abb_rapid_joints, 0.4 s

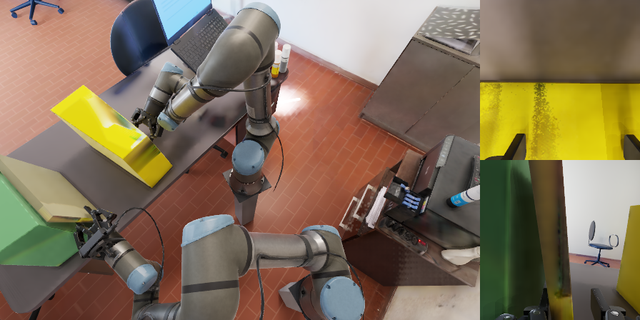R joints 67 -143 -91 52 46 -7, -577 337 117, -37 93 1, 92 37 14, 41. L joints 36 -99 -133 -23 144 108, -325 575 64, -74 -35 -58, 43 -90 0, 88. Camera -232 -96 881, 23 41 -88, 87 -49 0
T_ROB_R: MoveAbsJ [66.6,-142.5,-90.6,51.9,45.8,-7.1], vmax, fine, tool0;
T_ROB_R: g_MoveTo 41.1;
T_ROB_L: MoveAbsJ [35.5,-98.6,-132.8,-22.9,144.3,108.4], vmax, fine, tool0;
T_ROB_L: g_MoveTo 87.6;

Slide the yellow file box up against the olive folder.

T_ROB_R: MoveAbsJ [69.9,-138.6,-97.7,54.8,42.6,-6.7], vmax, fine, tool0;
T_ROB_R: g_MoveTo 41.2;
T_ROB_L: MoveAbsJ [47.4,-101.8,-135.5,0.5,137.6,131.2], vmax, fine, tool0;
